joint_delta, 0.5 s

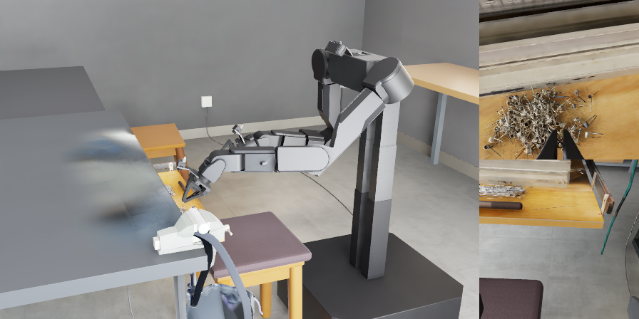R joints 5 5 -1 -106 -4 1 31, 439 -231 58, 94 0 -35, 1 -100 2, 99. L joints 49 -1 -28 45 22 9 -49, 686 86 50, 65 -12 -75, -18 -98 1, 4. Camera 1087 1681 787, -33 -88 -34, -94 35 0

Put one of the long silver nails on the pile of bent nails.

L498484492505506493513496
